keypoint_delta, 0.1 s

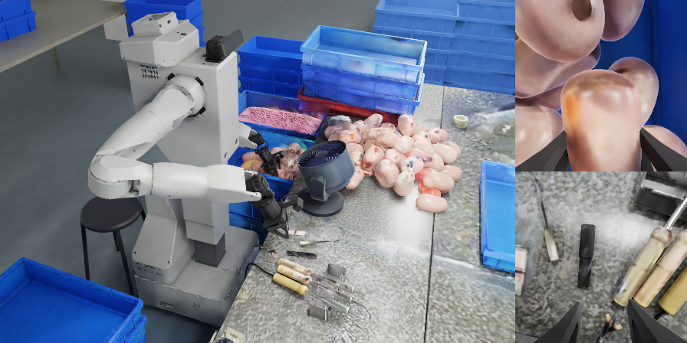R 94 1038 1159, 49 87 -5, -10 0 -99, 38. L 105 1360 1970, 54 82 -19, -34 0 -94, 49. Camera 1166, 0 56 83, 100 0 0

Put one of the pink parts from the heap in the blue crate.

R499500502500501505500501497 L500501501507500521490501476
